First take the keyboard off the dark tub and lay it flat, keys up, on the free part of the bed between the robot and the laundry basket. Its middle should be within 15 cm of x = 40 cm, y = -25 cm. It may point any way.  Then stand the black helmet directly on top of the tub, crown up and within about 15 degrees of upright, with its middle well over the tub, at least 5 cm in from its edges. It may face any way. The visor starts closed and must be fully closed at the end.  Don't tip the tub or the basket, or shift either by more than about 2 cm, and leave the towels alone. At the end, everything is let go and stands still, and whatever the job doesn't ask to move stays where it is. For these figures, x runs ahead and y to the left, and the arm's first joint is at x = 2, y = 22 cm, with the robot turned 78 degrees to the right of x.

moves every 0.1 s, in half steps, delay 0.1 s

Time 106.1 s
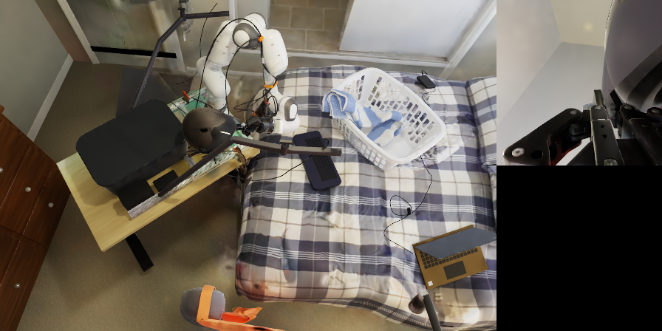C563 R482810454416457465458590489006e499750539

R405496505513518501494
R394496508511520502494
R411498508511516502493
R407500508510516500494
R404502511510516500493
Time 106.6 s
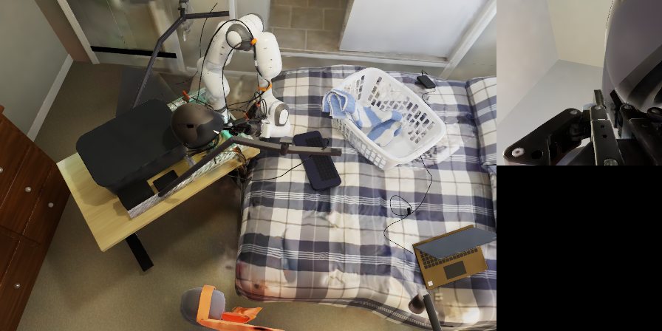C563 R467809454413457475457590497006e495746534

R393502513510518500494
R408504513507516500493
R406504514507516500493
R405504515507518500493
R396504514509518499493
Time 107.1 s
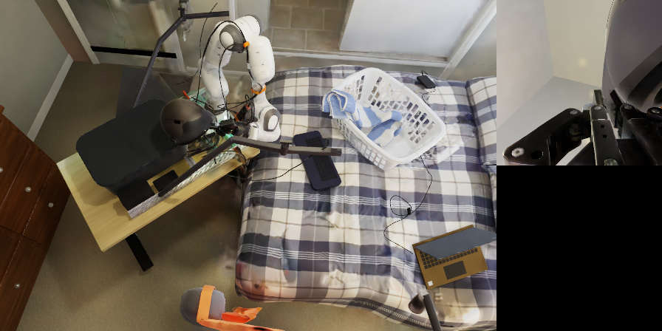C563 R452808455411457485456590503006e490744529

R413506514509514499493
R410510516509514499493
R405514519509514499493
R398516520509516499493
R390520523508514497493
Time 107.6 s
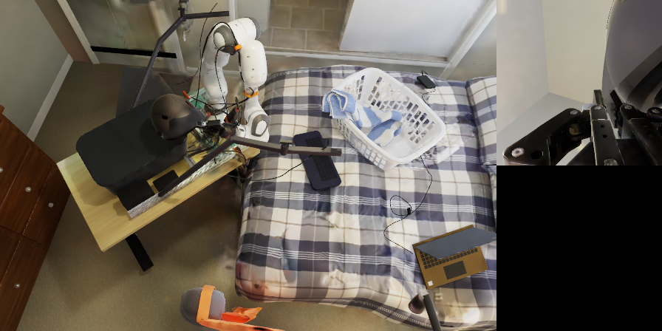C563 R436807456411455495455589508007e485742524

R389526524508512497493e439482463
R396532524508508494493
R396536524508508494493
R397538525510508493493e454490474
R404536525508506494493
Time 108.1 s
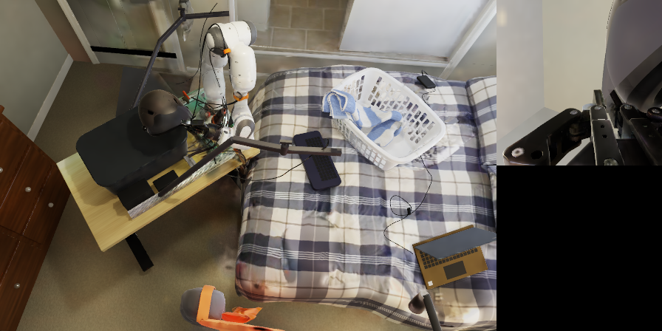C563 R419808459411454503455588513007e480741519

R404540528508506494493
R404546528508506494493
R426540524508504497493
R446546517507502500493e566532479
R464552512507502502493
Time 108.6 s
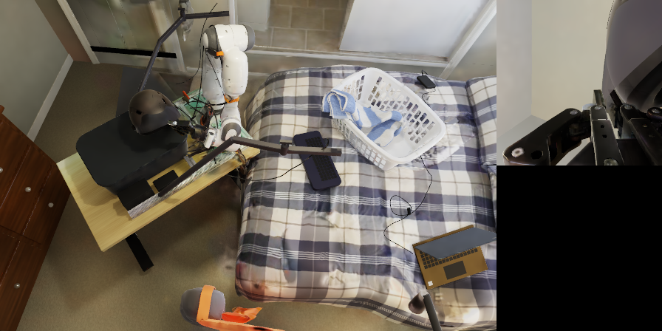C563 R403814462410458507459590516007e481743515

R487564499508498504493
R505568494509500509493
R519572489507500510493
R523580484505500506493
R512566493
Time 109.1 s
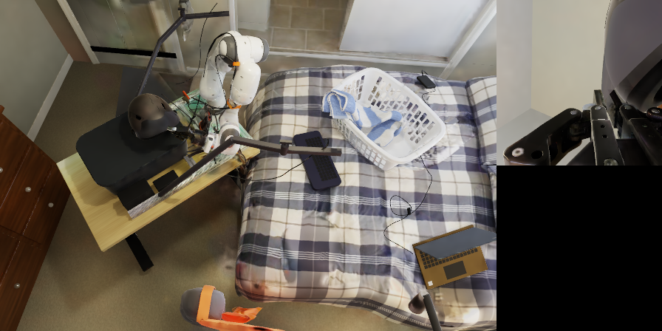C563 R405823458411454503455588518006e496752509

R508564497
R504562499500502500494
R502564503
R498554507
R495552511499502496495
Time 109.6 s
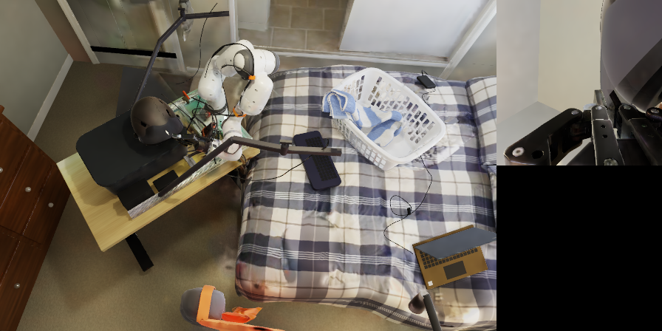C563 R409830454413451500452586519005e508764505

R493548515498504494495
R493546518498504494495
R491546519497504492495
R490544520497504492495
R490544520497504492495
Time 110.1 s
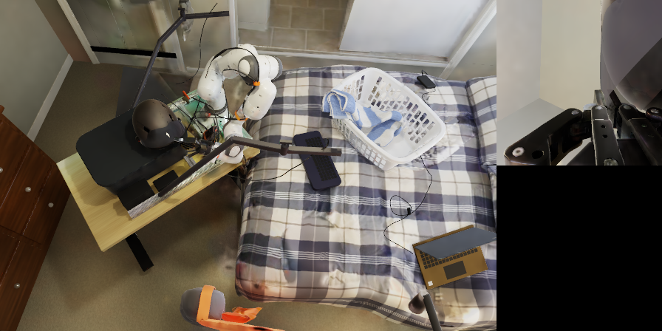C563 R410834453413450499451585518005e512769503

R489542523497504492495
R488536524497504492495
R487532527497506492495
R486526528497506492495
R486526528499506491495
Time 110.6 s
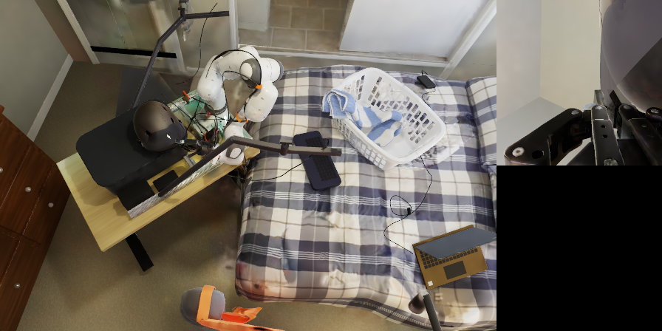C563 R411836452413450499450585518005e513771501

R486524528499506491495
R486524528499506491495
R486520525500504493495
R490512520
R493506515
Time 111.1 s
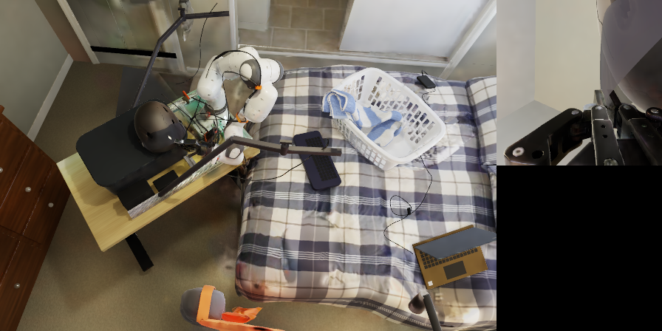C563 R409839454412453501454587518005e513772501

R499500508
hold
hold
hold
hold
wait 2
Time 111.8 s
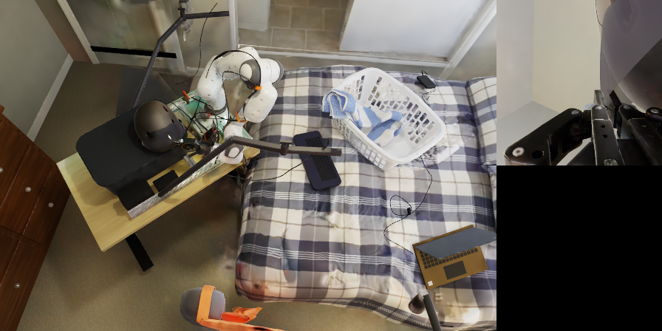C563 R408840455412453501454587518005e513771501

hold
R502496499
R502496499
R500496497
R500496497
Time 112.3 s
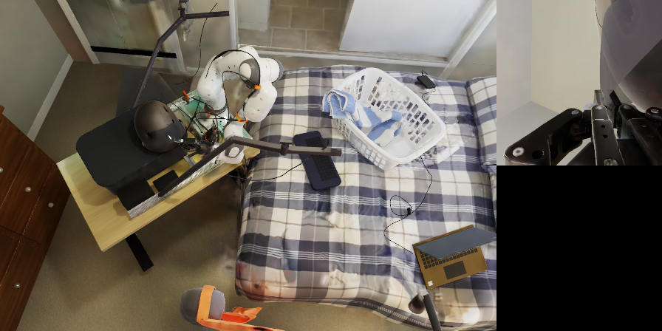C563 R409840456411454501455587518005e512771501

R500496497
R500496497
R500496497
R500496497
R500496497500500503514
R500496497
R500496497
R499504496500500500492
R499506496502500499487
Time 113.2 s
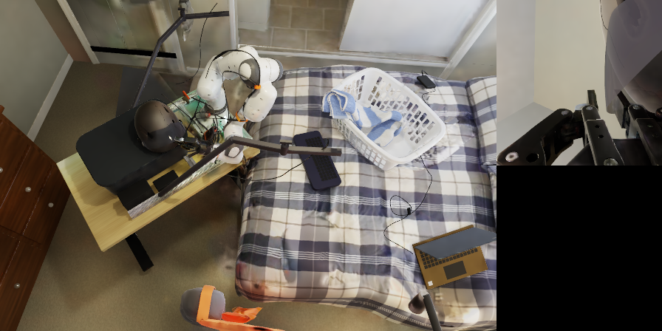C563 R409839456412452501453587518016e512771501

R499508496502500499489
R499508496
R499508496
R499508496
R499506496
R499506496
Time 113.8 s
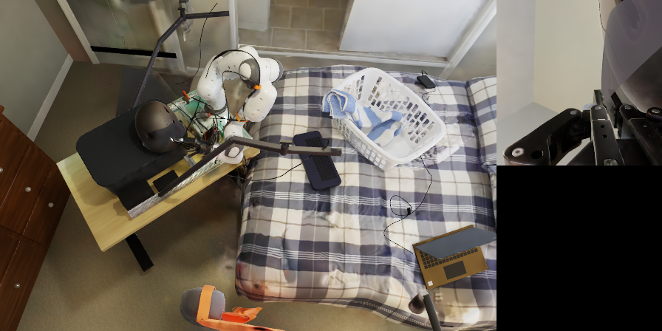C563 R409839456412453501454587519006e512771501

R499506496
R499504496
R500504497500500500516
R499502498500500500516
R500502500499500498514
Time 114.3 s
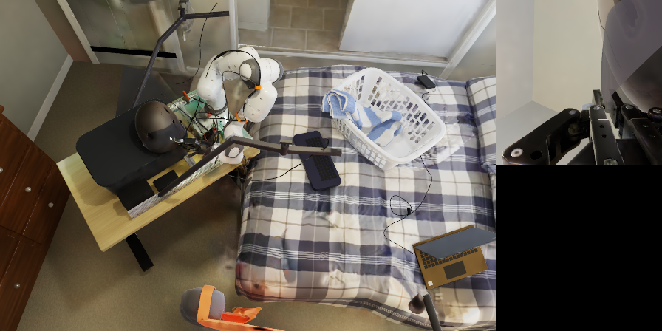C563 R409839455412453501454587519017e512771501

R498502501499500498505
hold
hold
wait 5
R500502503496500495512
R500504503496498491512
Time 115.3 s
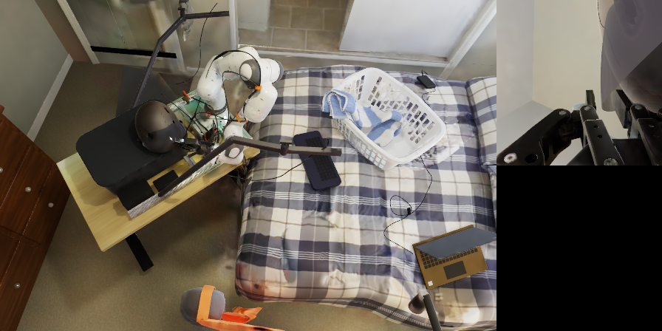C563 R409840455412453501454587519025e512770501

R502510503489496478510
R504514505485494466500
R508516507481492457500
R507518510481492450500
R507522512480490445500
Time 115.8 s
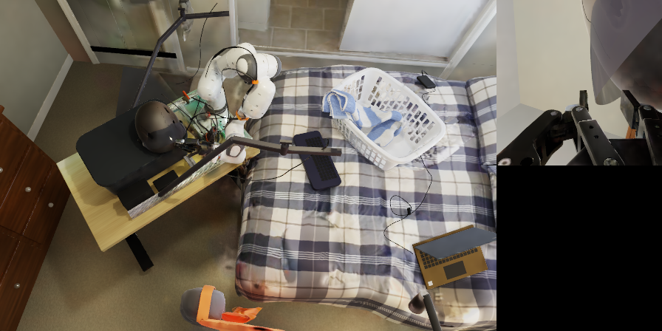C563 R409842453406467501467594510035e506763504

R506526515482490444500
R507540512484492447500
R509552509489494451500
R511564502493496460500
R510564500496498471500
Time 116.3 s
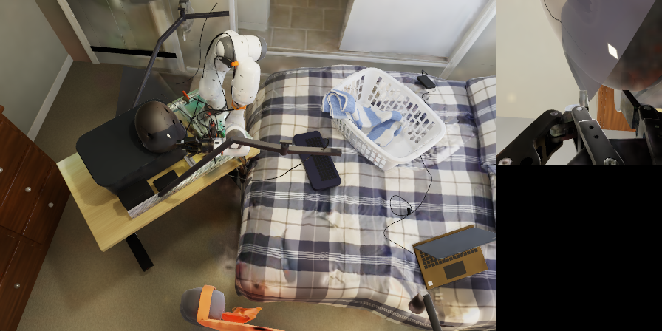C563 R411848453400496499496600501035e491748510

R504552499497498482500
R500544503497500490500
R498538504
R496534505499502498500
R496530505500502500500
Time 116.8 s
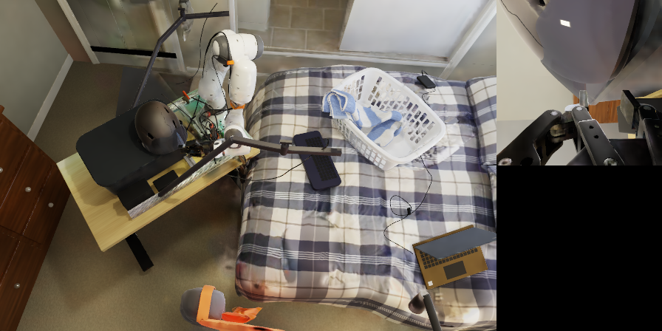C563 R412857452400506497506600500035e488747509

R496526505
R496522505498504501500
R496520505
R498520504497504500500
R498520504
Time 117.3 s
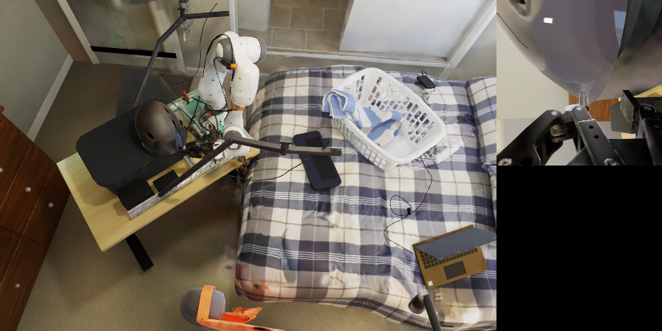C563 R412860452400507496507600501035e491749508

R498518507
R496516508
R497514510
R497514510
R497514510498506501500
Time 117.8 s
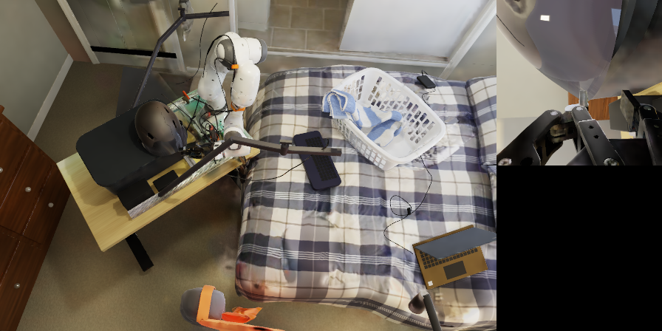C563 R412861451400507496507600500035e492750507

R497514510498506501500
R495512511
R496510508
R496510508
R510508503
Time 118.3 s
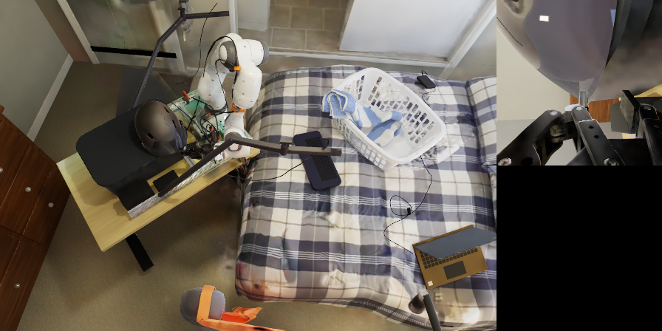C563 R412861451400506497506600500035e494751507

R524508500
R552504490
R574498479
R566490475
R571468478504502505516
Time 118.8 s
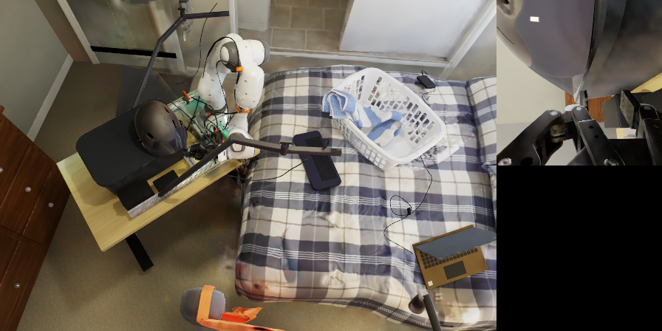C563 R420865450401511498511599498035e495752507

R575448485505506506516
R577442491506508508514
R596424497505512506529
R611408503506518505524
R601412506505516504531
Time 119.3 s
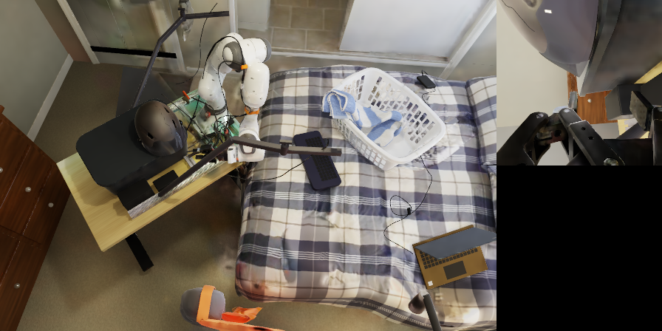C563 R433857447400508504508600497063e497752510

R585424508506514501522
R551444510506510501513
R527460510506506501500
R514470512506504501500
R509474513505502504500
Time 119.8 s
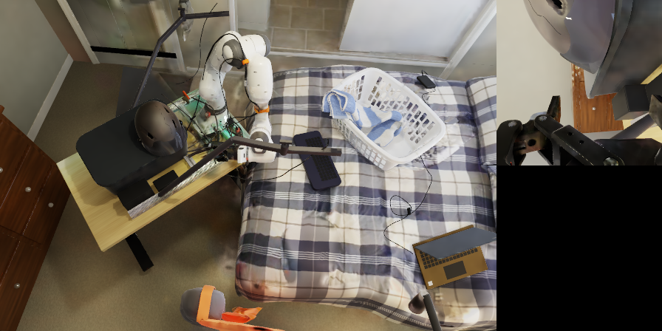C563 R443851447401509509509600496085e496751512

R509476513505502504500
R508476511505502504500
R510480510
R509486506
R507492502
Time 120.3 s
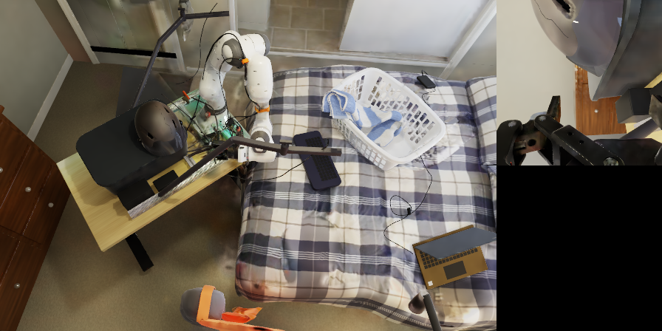C563 R444848448401507510507600499085e496750513

hold
hold
hold
hold
hold
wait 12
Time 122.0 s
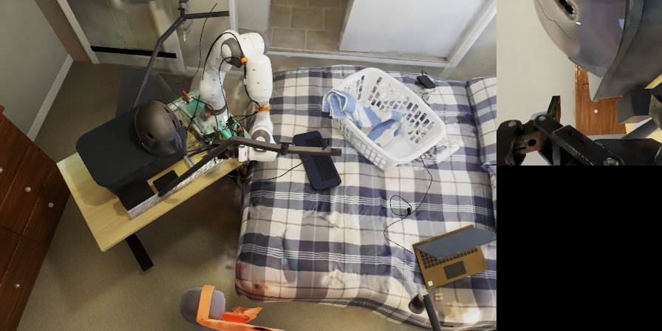C563 R444848448401507510507600499085e495750513

hold
hold
hold
hold
hold
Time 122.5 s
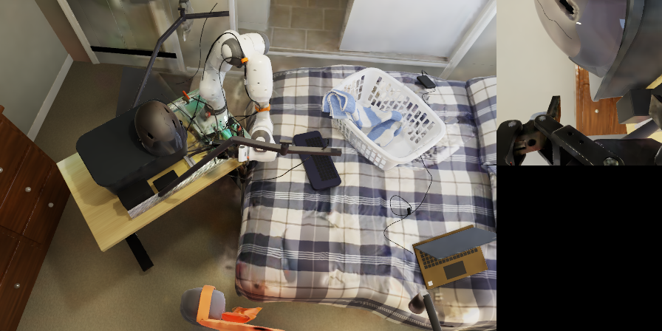C563 R444848448401507510506600499085e495750513

done
